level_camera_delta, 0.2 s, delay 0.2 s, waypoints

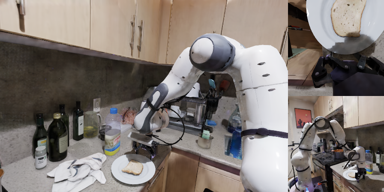R 39 497 740, 0 100 -1, -89 1 46, 88. Camera 502, 1 17 99, 100 -8 0

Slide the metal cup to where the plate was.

R502496497500500500500
